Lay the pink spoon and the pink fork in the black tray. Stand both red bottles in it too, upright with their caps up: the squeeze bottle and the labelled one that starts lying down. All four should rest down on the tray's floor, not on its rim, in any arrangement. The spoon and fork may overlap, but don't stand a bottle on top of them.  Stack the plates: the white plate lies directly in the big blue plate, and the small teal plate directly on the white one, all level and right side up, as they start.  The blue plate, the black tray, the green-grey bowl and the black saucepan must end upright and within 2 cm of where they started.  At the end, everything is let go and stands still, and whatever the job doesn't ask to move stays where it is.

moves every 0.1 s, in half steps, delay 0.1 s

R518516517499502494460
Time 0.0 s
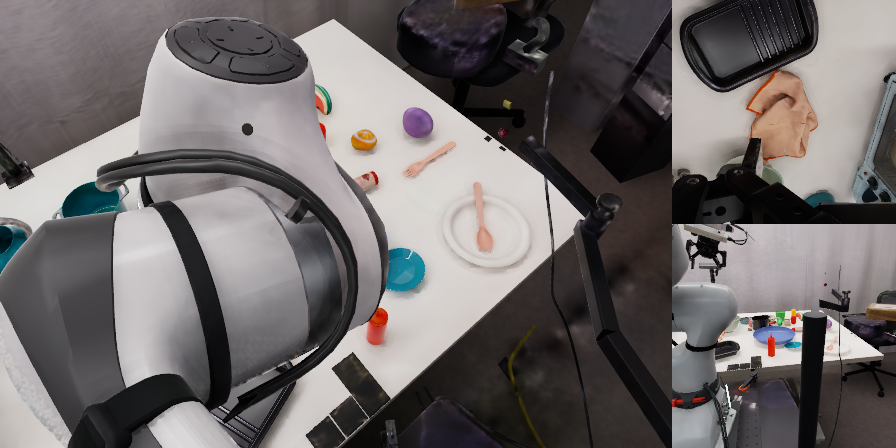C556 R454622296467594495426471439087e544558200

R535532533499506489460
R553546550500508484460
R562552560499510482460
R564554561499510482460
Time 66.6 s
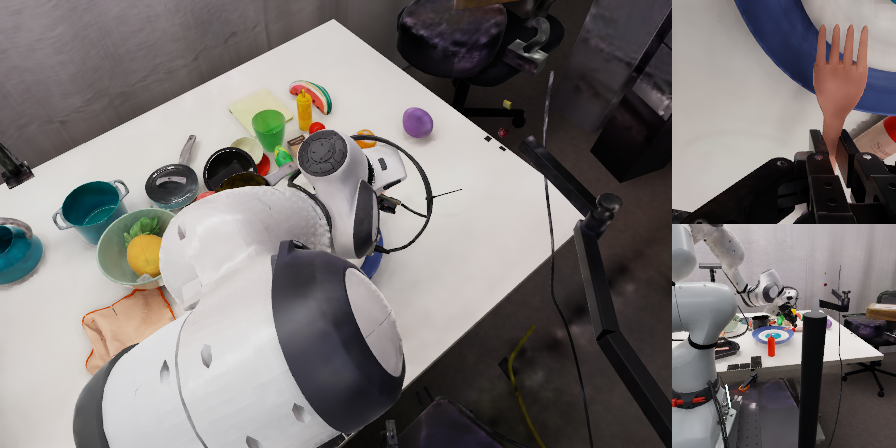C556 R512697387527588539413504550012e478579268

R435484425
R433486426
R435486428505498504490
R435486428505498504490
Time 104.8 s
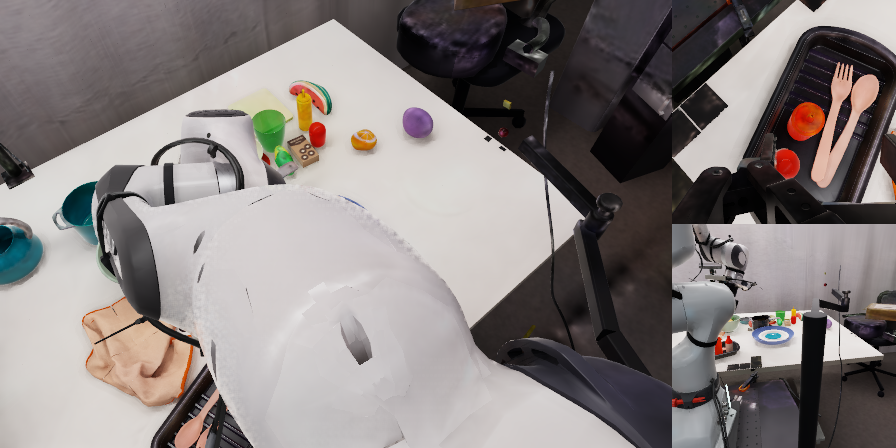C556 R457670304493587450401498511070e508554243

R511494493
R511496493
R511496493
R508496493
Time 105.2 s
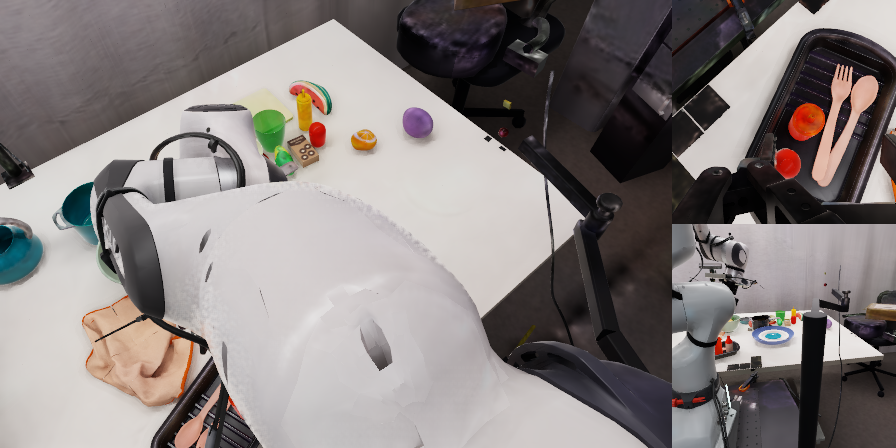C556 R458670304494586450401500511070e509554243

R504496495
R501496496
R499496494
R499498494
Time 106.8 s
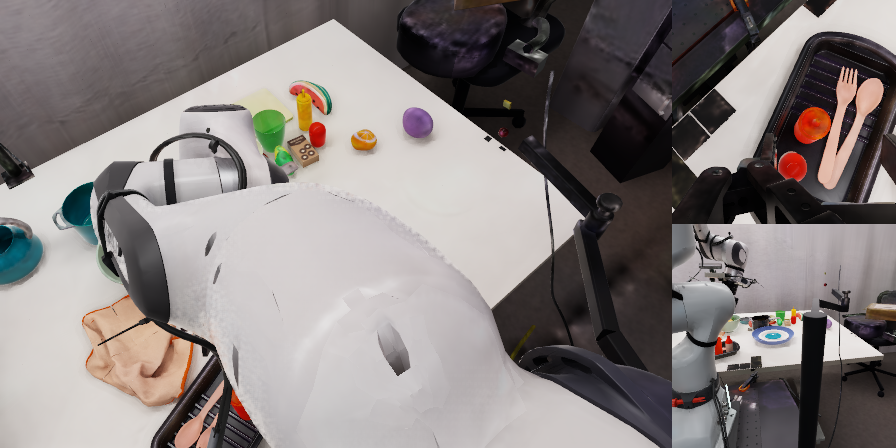C556 R458669303495586450401501512070e510554242

hold
hold
hold
hold
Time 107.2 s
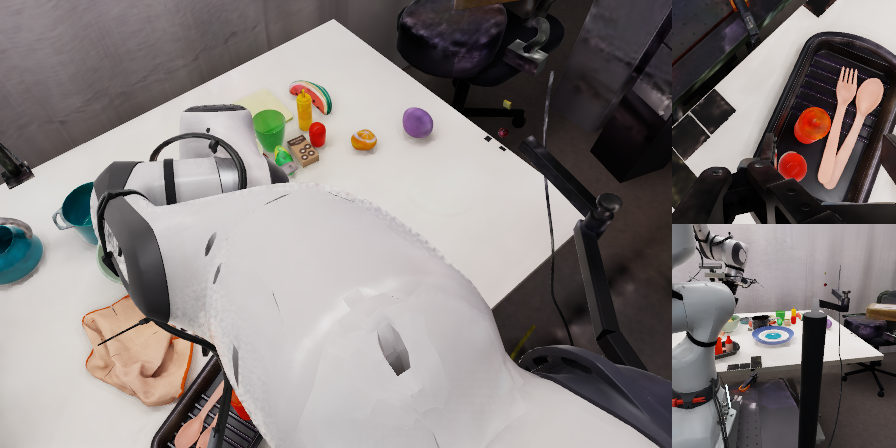C556 R458669303495586450401501512070e510554242

done
